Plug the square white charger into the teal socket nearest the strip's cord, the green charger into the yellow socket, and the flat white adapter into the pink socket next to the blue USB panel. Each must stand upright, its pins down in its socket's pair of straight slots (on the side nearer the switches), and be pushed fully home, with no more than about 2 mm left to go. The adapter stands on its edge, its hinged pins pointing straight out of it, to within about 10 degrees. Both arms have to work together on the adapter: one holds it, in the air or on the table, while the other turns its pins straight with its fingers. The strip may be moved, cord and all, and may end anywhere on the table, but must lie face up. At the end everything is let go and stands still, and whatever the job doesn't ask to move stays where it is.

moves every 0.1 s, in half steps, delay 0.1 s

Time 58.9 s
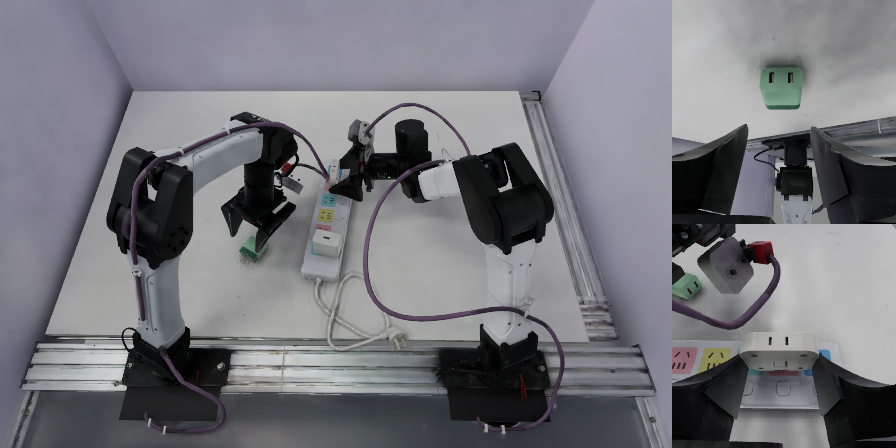C560 R496689391403519517516494599065 L449696352481595475583502444067

R498514506494502500490
R498516506492502500490
R498510504494502500490
R498506504494502500490
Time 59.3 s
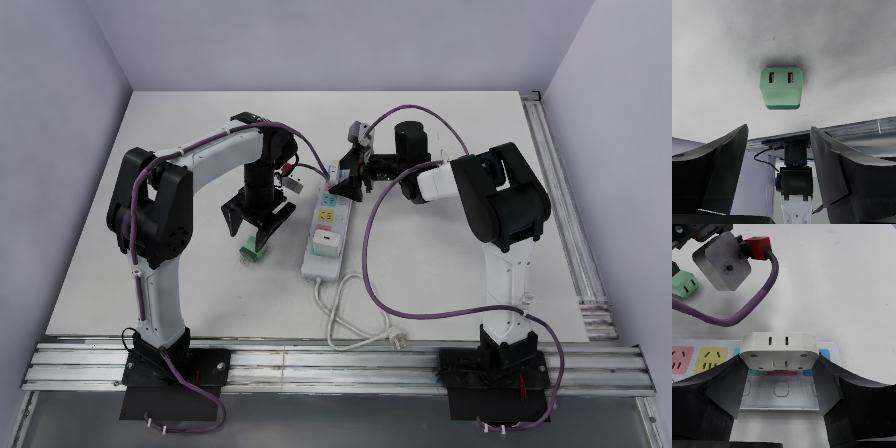C560 R496691391403519517516494599065 L449696352481595475583502444067

R498500504
R498500504
R498500504
hold
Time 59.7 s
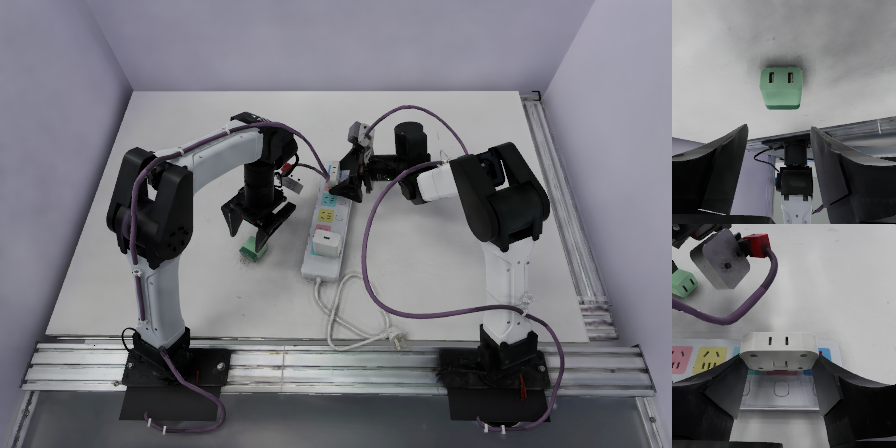C560 R496691391403519517517495598065 L449696352481595475583502444067

hold
hold
R498496502
hold
